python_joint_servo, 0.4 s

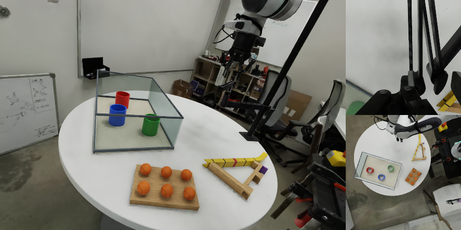R joints 1 21 -29 -114 13 133 -126, 539 -264 285, -2 0 -100, -100 -3 2, 43. Camera 342 450 397, 45 -78 -44, -77 -58 25
arm.servo_j([0.019, 0.373, -0.499, -1.993, 0.226, 2.314, -2.199])
arm.gripper.move(0.043)

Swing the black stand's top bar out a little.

arm.servo_j([-0.016, 0.433, -0.474, -1.928, 0.259, 2.316, -2.269])
arm.gripper.move(0.042)
